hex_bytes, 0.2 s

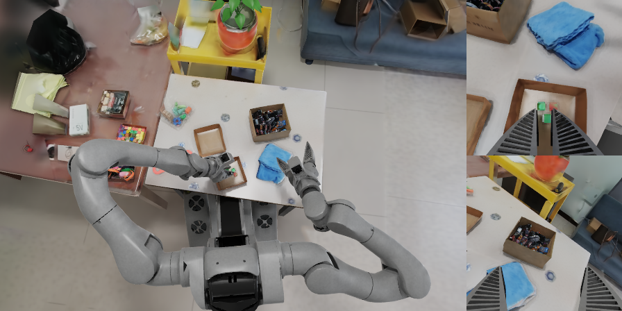R 223 1082 366, -7 61 79, 85 -38 36, 119. L -30 1266 343, 38 90 20, 45 1 -89, 20. Camera 1329, -1 95 31, 100 1 0

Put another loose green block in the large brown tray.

80080080080080080000F801807804800800800D12
